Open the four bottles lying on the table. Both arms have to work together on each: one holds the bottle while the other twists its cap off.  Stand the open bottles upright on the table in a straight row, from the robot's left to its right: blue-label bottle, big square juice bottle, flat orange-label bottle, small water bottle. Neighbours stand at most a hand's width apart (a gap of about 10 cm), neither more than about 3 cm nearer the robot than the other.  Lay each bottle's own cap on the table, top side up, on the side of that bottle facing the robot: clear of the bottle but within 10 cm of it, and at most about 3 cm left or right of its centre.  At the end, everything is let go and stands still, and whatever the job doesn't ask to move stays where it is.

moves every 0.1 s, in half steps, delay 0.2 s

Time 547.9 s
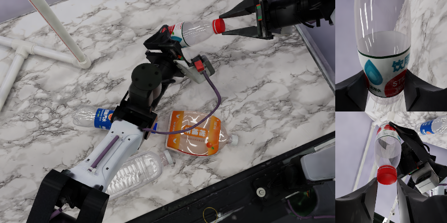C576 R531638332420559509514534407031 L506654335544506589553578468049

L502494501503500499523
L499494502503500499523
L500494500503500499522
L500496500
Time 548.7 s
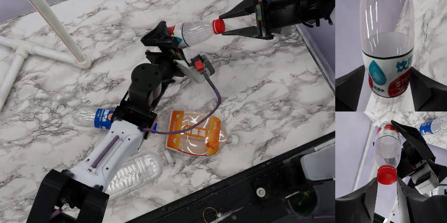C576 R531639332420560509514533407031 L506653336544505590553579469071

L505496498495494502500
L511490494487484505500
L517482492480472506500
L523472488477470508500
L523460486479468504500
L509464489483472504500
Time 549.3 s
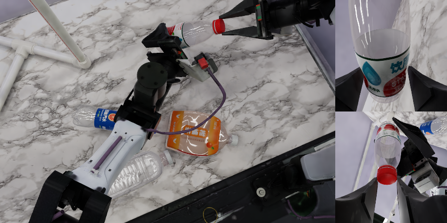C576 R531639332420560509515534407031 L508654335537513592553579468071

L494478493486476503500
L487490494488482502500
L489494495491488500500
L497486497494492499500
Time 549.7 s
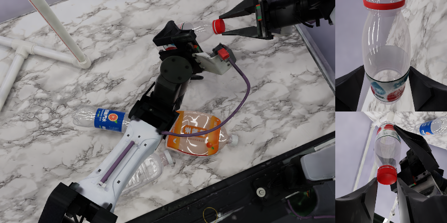C576 R531639332420560509515534407031 L510651335527519594554578469071

L502480496
L505476498
L505478498
L503482497
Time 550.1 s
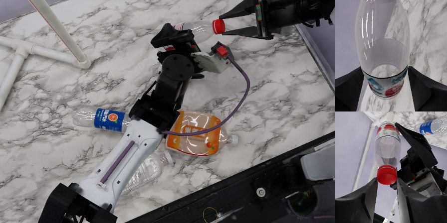C576 R531639332420560509515534407031 L509651335524522595554578468071

L501488498
L500494500
hold
hold
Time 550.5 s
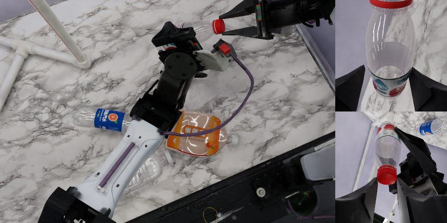C576 R531639332420560509515534407031 L510649334524521595555577469071

hold
L502500501502500501460
L502500501502500501460
L499500502503500499460
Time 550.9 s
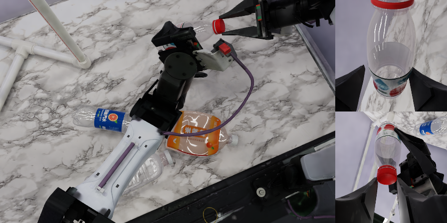C576 R531638332420559509515534407031 L510649334524522595555577468061

R500504500 L498498504503500499460
R500504500 L498498504503500499460
R500504500 L499498502503500499460
R502504501
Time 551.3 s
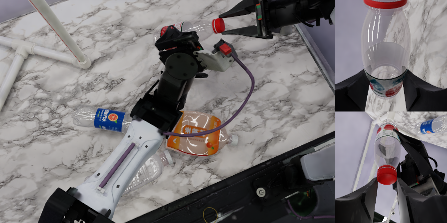C576 R531638332420559509515534407031 L510649334524522595555577468050

R502504501
R501502503521486496490
R501502503544470493490
R499500506581442489490
R499502508607420485490
R497506507628404481490 L498508499
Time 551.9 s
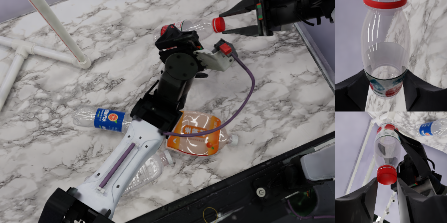C576 R531636332419558510523547415031 L510648334524520595556577470049

R497508503640394480490 L499512497
R496508498647390479490 L499514497
R497506497648388479490 L502514496495502502490
R498506495650386480490 L502514496495502502490
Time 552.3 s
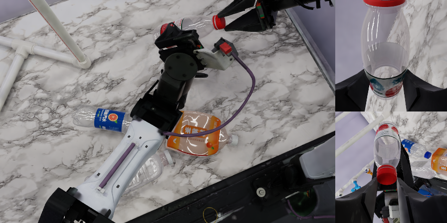C576 R531635334420559509555579473031 L510647335524518595557577471049

R499506493648386479490 L500514496495502502490
R500504491648386479490 L499514497
R500500489650386480490 L499510497
R501492487650388480490
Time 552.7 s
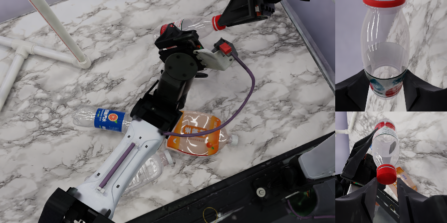C576 R530635334420560508554564555031 L510649334523521595556577469049

R504492486648390481490
R510492487626404485490
R511488490608418488490
R520484494573444492490
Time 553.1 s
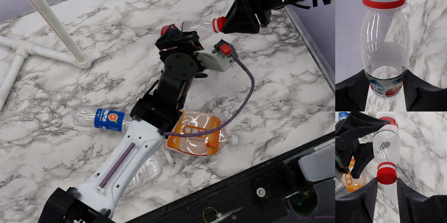C576 R531633332422562509516506599031 L511649334525521594555577468049

R528480495544464495490
R531482494520480498490
R531478494511488500490
R515480496507492503490
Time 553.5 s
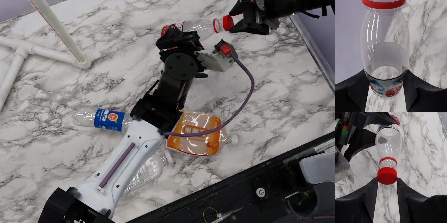C576 R535631331423563509493478597031 L511649334525521594555577468049

R502488494502494505490
R495494496500494504490
R494492498499496506490
R494492499499496506490
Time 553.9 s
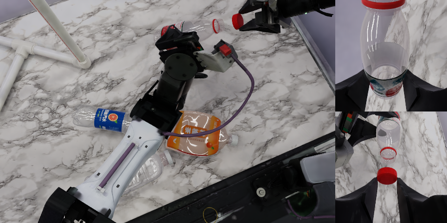C576 R537629331424564509491475596031 L510649334525521595555577468049

R493492501499498506490
R495494502
R497498503
hold
